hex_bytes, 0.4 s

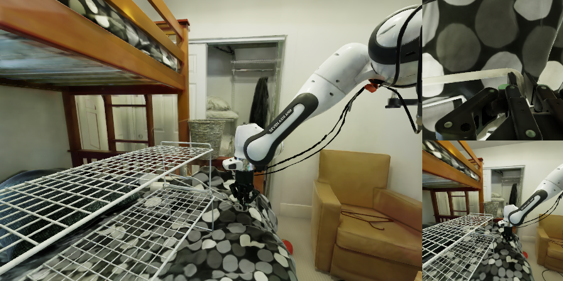R 139 401 643, 0 100 -3, 77 -2 -64, 15. Camera 514, 0 18 98, 100 -1 0

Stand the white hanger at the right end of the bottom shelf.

8C77B89158148186FCFFF
